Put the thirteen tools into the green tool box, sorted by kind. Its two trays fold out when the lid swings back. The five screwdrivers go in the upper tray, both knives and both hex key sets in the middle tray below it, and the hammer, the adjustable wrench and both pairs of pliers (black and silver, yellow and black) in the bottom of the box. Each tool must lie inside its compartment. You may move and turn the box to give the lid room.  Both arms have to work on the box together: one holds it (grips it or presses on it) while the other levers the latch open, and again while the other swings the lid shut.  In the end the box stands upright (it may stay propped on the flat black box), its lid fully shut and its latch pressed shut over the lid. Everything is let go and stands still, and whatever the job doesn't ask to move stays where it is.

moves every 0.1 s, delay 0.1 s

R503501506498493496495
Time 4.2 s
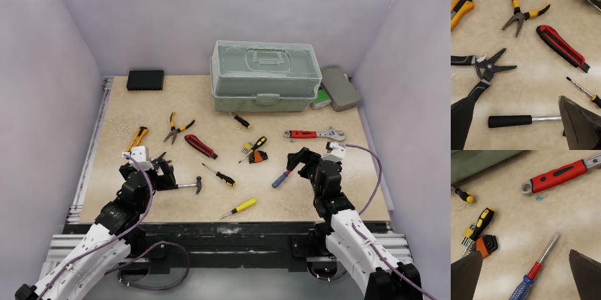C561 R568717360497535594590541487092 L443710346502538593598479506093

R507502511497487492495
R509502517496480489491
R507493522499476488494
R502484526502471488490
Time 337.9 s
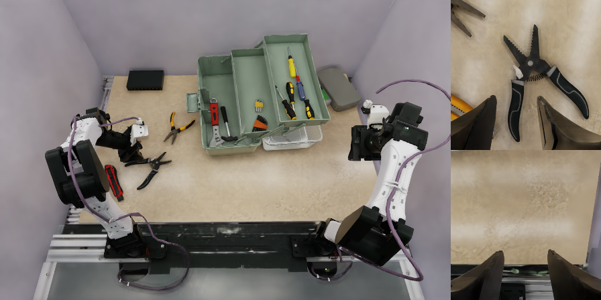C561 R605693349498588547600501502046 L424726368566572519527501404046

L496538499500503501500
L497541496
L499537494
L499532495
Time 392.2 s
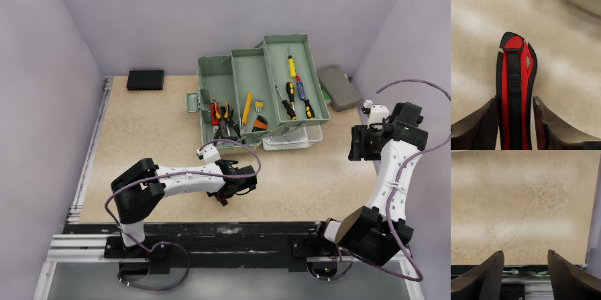C561 R605693349499588548600500502046 L488729342466574558586500551037

L498495501
L499496500
L500497500
hold
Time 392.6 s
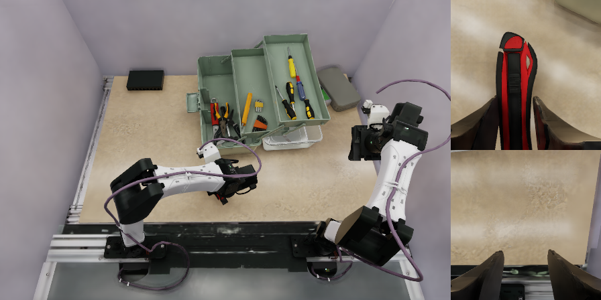C561 R605693349499588548600500502046 L488728342466573559586500551037

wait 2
L500502500
L500502500
L500502500
L500502500
L500502500
hold
L500502499
L500517499
L501532500
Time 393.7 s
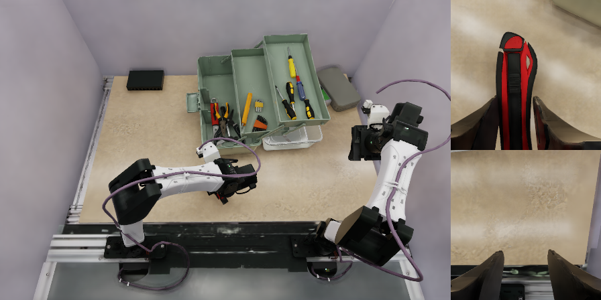C561 R605693349499588548600500502046 L488727342466573560586499551037

L500542500
L499544499
L501540499
L501527500500500501515
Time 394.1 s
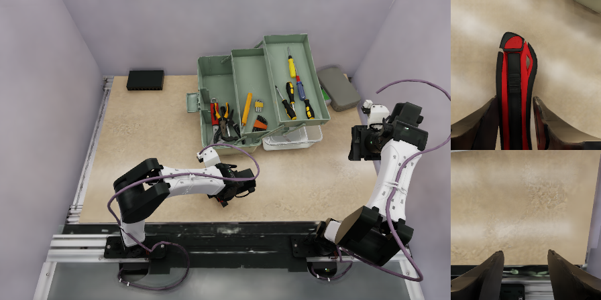C561 R605693349499588548600500502046 L488737342466573560586499551037

L501517500500500501515
R485504499501498500505 L499511499500500501514
R471508498503496500505 L497510499
R459512497504495501500 L496509498
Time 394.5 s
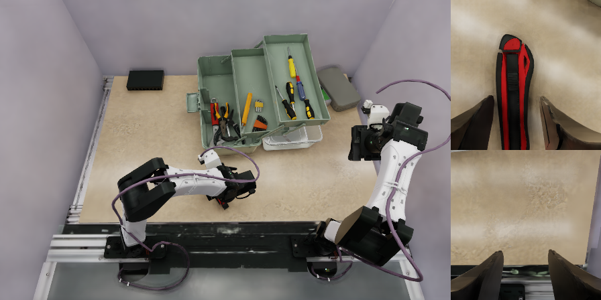C561 R603694349498588547600501503050 L489739343468573560586496551051

R454511498506495501500 L495497498499500503500
R457509501507497501500 L494484498499500503500
R459511503507498501500 L494472498499500503500
R459512503506499501505 L491461501499502502500
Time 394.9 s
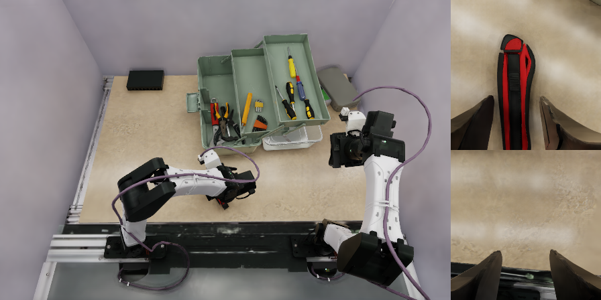C561 R587698347491586551599502514050 L487738342465573559586500551051

R460512503506500501505 L491450505500504499500
R460511504507500501500 L487447508500505498500
R460511505507501502500 L479450511498508499494
R460510505508501502500 L474455513497511501494
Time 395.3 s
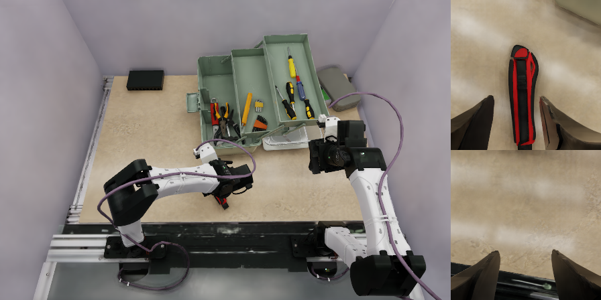C561 R572702345486584553598503522055 L484726344469573561587497549050

R460510506508502502500 L470460513496513502495
R460510506508502502505 L466467511495515502495
R460509507508502502505 L464475509494517502495
R460509508509503502500 L466480509494518502500
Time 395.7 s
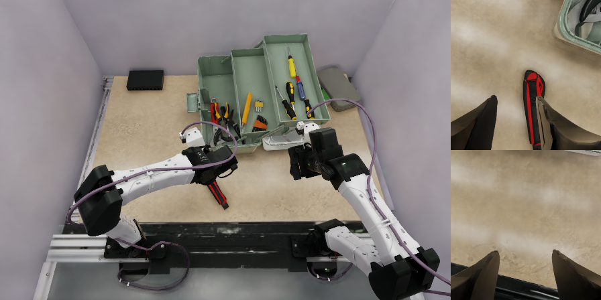C561 R558706344480581555596504529059 L473714349473573563591497542041

R460509509509503503500 L468482510495519501495
R459511509508503502500 L470484512495520500495
R459511509508502503500 L470486513495520499500
R457510509509502503500 L471488515496521499495
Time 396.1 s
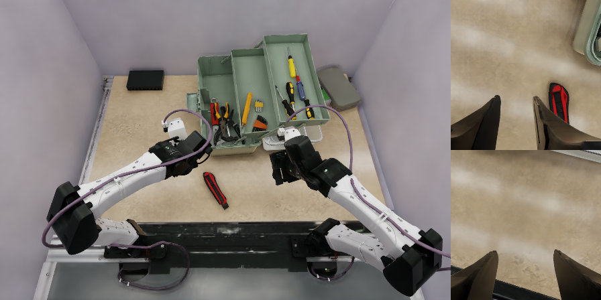C561 R544710343476579557594504534059 L459708353478575562594500533036

R456510509509501503500 L473490515497522498495
R456510509509501503500 L474492516498523498500
R455510509509501503500 L474492517499523498500
R455509508509501504500 L474492519500524497500
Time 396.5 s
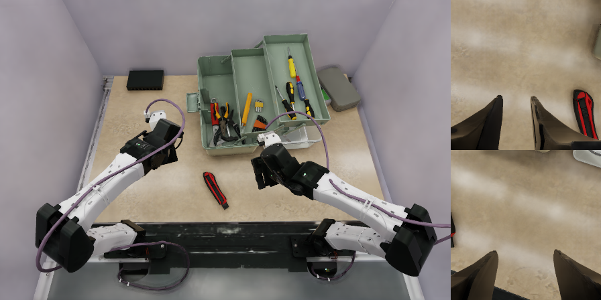C561 R530714342472576559592503539059 L445706357484578561597502524032

R455508508510501504500 L475493519501524497500
R454507508510500504500 L475493520502525497500
R452506508510500505500 L476493521503526497500
R451503509510500505500 L477492522504526497500
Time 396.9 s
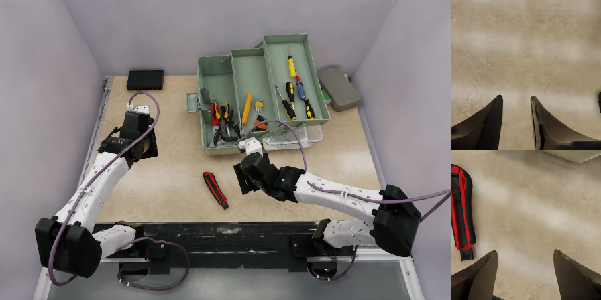C561 R518720341469574560590501544059 L431705360490580559599502513032

R448499510511499507500 L476491524505526497500
R445496511511499508500 L476490527505526497500
R448495510511499508500 L478486529507525497500
R460493509509500507500 L488480529509523497500
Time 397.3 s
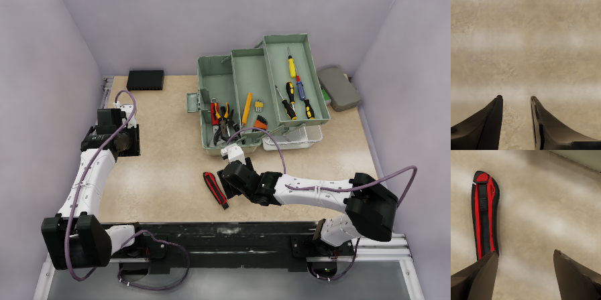C561 R504725340465571562587500549059 L418708363499583556600501501032

R465493509509501506500 L493478527510521498500
R470492508508501506500 L495478524510520498500
R470493508508501505500 L494480522509518498500
R474494506507501504500 L493482519508515498500
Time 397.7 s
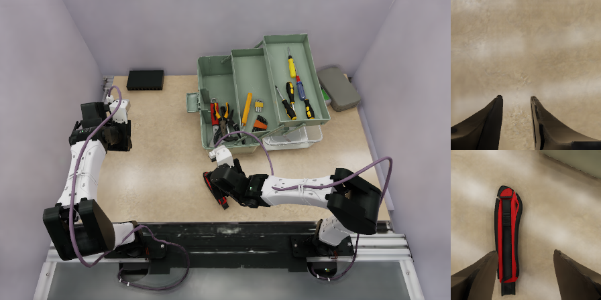C561 R496726340462567563586501551059 L413705367505581558599501490032

R478494506506501504500 L496483517507514498500
R481492506506501504500 L500484516507513497500
R482493506506501504500 L501484515507512497500
R483493506506501503500 L501484515506511497500
